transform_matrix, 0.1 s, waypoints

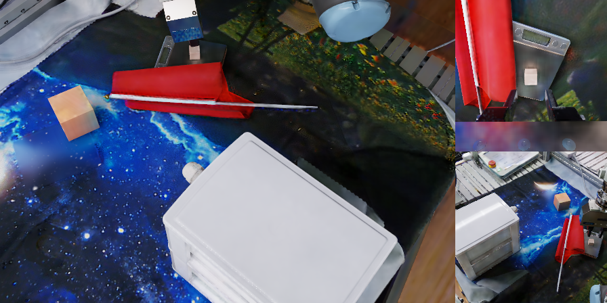R 297 -89 81, -12 13 -98, -74 -67 0, 35. Camera 775 327 754, -41 -28 -87, -61 79 4
matrix: 0.664 -0.738 -0.122 0.297 -0.726 -0.675 0.134 -0.089 -0.181 -0.001 -0.983 0.081; gripper: 0.035

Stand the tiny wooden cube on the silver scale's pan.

matrix: 0.666 -0.736 -0.120 0.297 -0.724 -0.677 0.132 -0.089 -0.179 -0.001 -0.984 0.105; gripper: 0.036
